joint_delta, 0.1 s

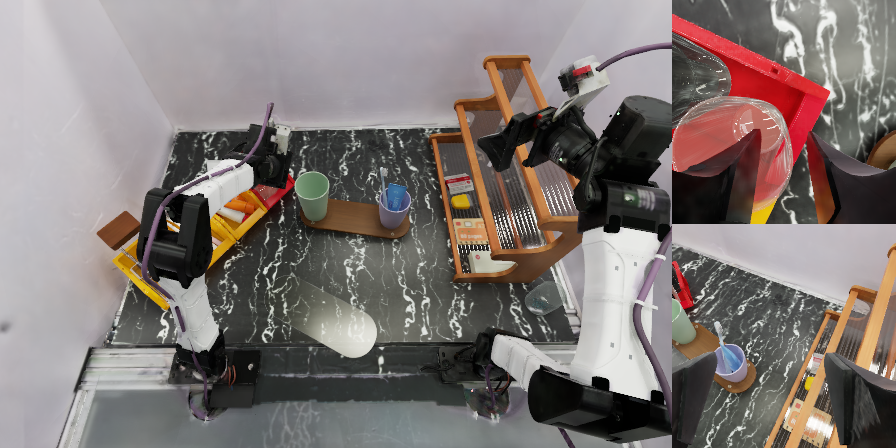R joints -14 63 81 -31 -39 -8, 324 -279 408, 89 42 -18, 43 -90 0, 89. L joints -14 113 82 -18 -5 2, 484 192 82, 65 -9 -75, -23 -97 -8, 33. Camera -123 11 849, 51 2 -86, 0 -100 -2

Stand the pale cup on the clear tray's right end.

R500500500500500500501 L500500500500500500497
